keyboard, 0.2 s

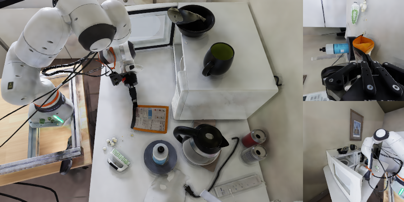R -84 907 442, 21 24 -95, -6 97 23, 6. Camera 960, 0 89 46, 100 0 0

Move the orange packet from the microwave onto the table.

> x6
